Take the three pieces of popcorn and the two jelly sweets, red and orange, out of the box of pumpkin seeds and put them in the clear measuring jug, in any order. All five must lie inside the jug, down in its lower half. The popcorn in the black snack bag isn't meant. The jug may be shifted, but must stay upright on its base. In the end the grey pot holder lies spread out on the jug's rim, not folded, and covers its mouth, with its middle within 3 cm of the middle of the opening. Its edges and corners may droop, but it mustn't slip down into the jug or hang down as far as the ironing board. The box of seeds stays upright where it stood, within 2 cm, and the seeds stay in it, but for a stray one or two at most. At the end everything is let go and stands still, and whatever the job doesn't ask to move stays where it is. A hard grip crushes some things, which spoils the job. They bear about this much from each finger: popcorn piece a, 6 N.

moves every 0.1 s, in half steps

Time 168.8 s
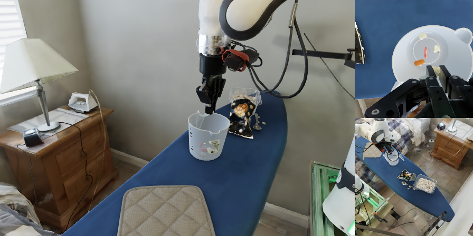C526 R524576412500600501439501421013e620460360

hold
R497496500
R496496502
R496496502
R496498502
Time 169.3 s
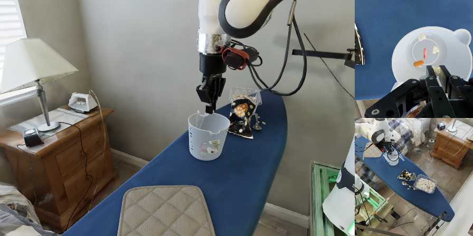C526 R524575412500600500439500421013e620460360

hold
hold
R499504502
R499504502
R499504502
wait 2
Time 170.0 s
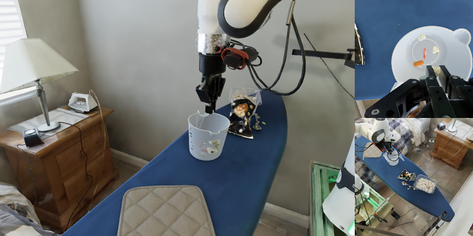C526 R524575412501600500439500421013e620460360

hold
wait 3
R500520500
R499540502
R499576502
R499608502
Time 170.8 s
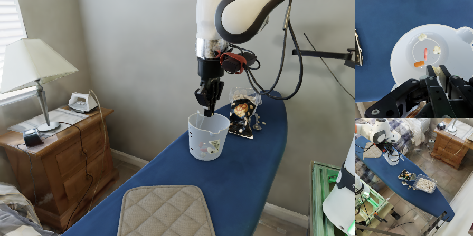C526 R524580413501600500439500421013e616460362

R503618500
R504614498
R502592497
R501572496
R501544496
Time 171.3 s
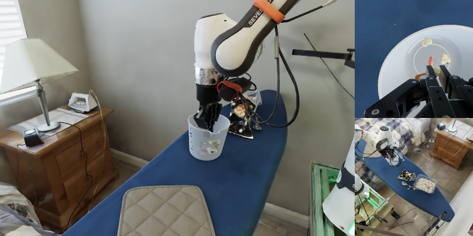C526 R524598413502600500439501421013e604460366

R501524496
R502508497
R503502495
R503500495501500506514
R502500494501500506511
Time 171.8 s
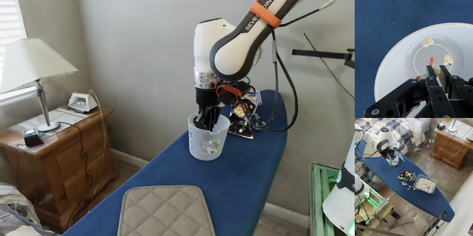C526 R523600413502600500439501421013e601461367

R505500493501500506511
R506500492
R505498493
R503494495
R502494497
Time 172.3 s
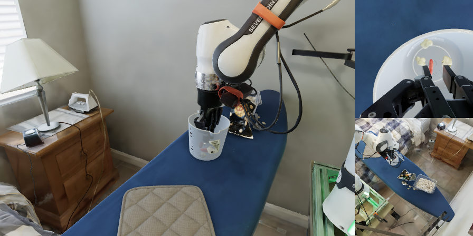C526 R524600413500600500439500421024e602461366

R501496498
hold
hold
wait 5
R499482502
R499462502
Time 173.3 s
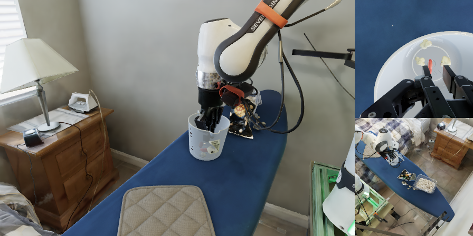C526 R524599412499600500439500421024e605460366

R499420502
R500382503
R486366488501490498521
R474366472502482497521
R448404439503460495519
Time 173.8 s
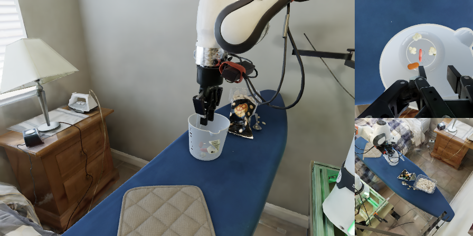C526 R521582409498600498443497418040e614460362

R426444414505444496509
R409478397505434493500
R400498388505430493500
R395508389503428492500
R388512394502426494500
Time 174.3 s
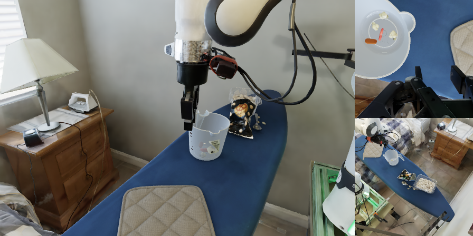C526 R506576388497600500482499402045e612460361

R392534407502434494500
R397556417502444494500
R415586437501464496500
R429608455501480496500
R448600473501492496500
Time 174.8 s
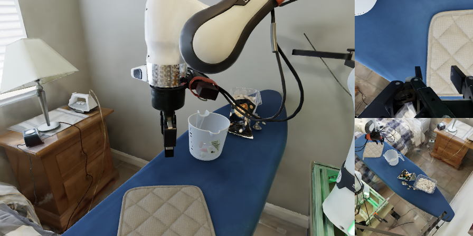C526 R493587373499600500511500401045e596461360

R459582486
R469548493
R473522496
R476506496
R479500495
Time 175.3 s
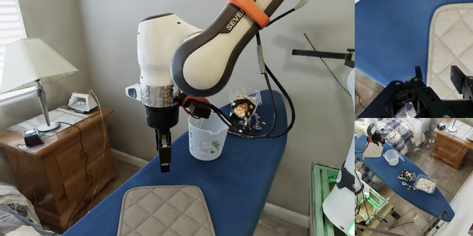C526 R490595373500600500511500401045e587463360

R482500495
R485504497
R491506499
R496506502
R499504504
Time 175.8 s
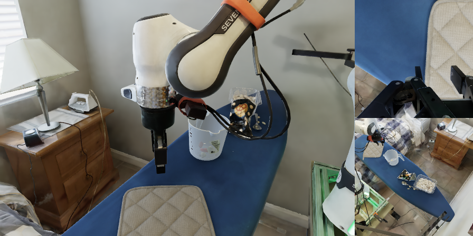C526 R488596372500600500512500401045e585464360

R502500504
R505498503
R503496502
R504496501
R506496499
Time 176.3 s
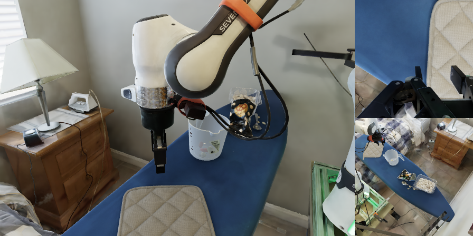C526 R488596372500600500512500401045e585464360

R504496498
R506496499
R504496501
R504496501
R503496500
R503496500
R503496500
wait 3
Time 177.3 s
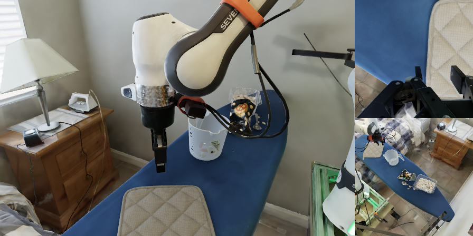C526 R488595372500600500512500401045e585464360

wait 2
R502520497500502500500
R505540493500506500500
R503562492500506500500
R499580492
R492584494
R491580496
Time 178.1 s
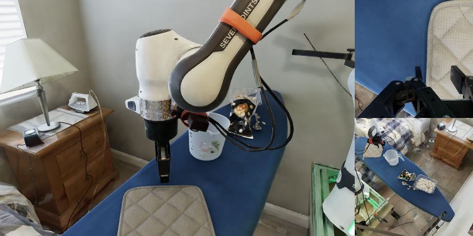C526 R490604371502600500509500400045e581465360

R487566498
R487554498
R487538498
R487524498
R487516498
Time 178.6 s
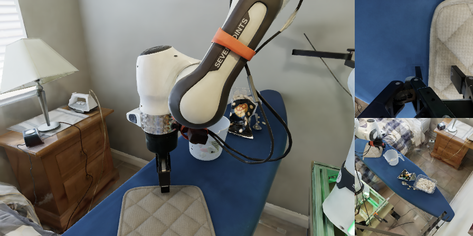C526 R490611371502600500509500400045e576468360

R487512498
R487512498499502504460
R487512498499502504460
R490512500500502503460
R493510500500500503468
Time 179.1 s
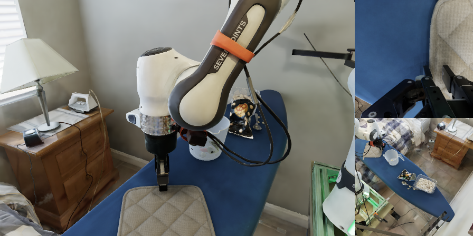C526 R489612371500600500508500400017e575468360

R496506499502500501478
R500506500500500500488
R500504500500500500491
R500504500500500500491
R500504500500500500491
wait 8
R508490503
R514476505
R527452510
R541428514
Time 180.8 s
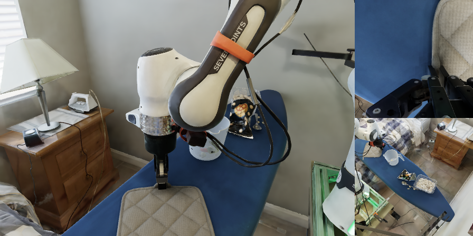C526 R489611371499600500508500400009e577467360

R561392521
R576364527
R595336532
R607322536
R616314540503494500491
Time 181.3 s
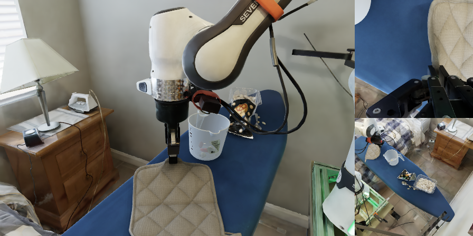C526 R496593374500600499506499400009e593462361

R620312541503494500491
R623314540502492501491
R623318540503492502491
R618330541503492502491
R610342541503494502491
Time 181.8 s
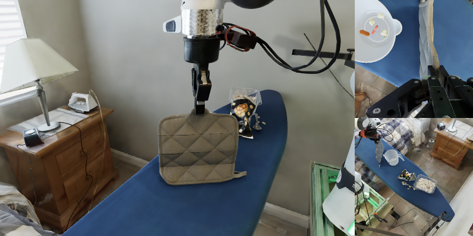C526 R514559380500600499506499400009e627461358

R594364554504494501491
R578382567503494500491
R551420590503494500491
R532450608502494497491
R518480620502494497491
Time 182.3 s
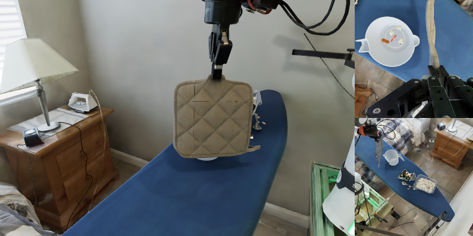C526 R523543392497600499506499400009e639465357

R510496625502494494491
R503510624502494494491
R496518624503494495491
R494530620505494496491
R495538619505494496491
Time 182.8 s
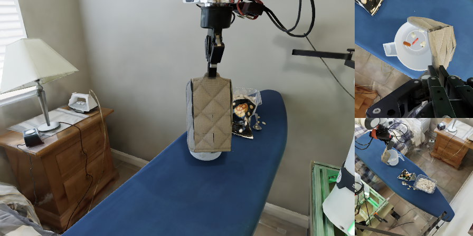C526 R523548412498600498506498400009e631462360

R497548613505494496491
R498554606504494498491
R498562596504494498491
R498568589502492497491
R500562573502492497491
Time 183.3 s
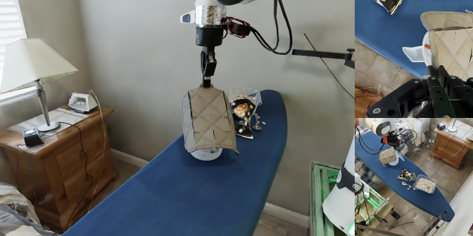C526 R522559426499600499506499400009e620460364

R499556560502494497491
R500548549
R500544539
R500544534
R501544530499494502491
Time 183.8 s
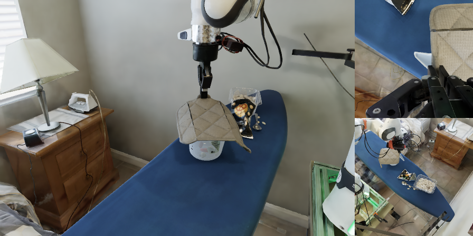C526 R521572434501600501506501400009e610460367

R504538525499494502491
R506532519499494502491
R508518513
R509504509498496503491
R508496506498496503491
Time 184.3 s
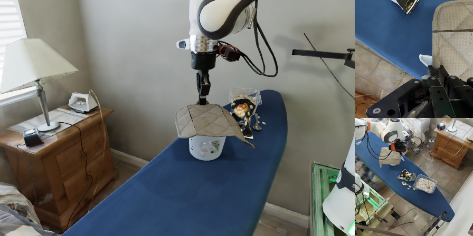C526 R521578436502600501506501400009e604461369

R508492506498496503491
R507490505498494503491
R507490505498494503491
R508490503
R506490502
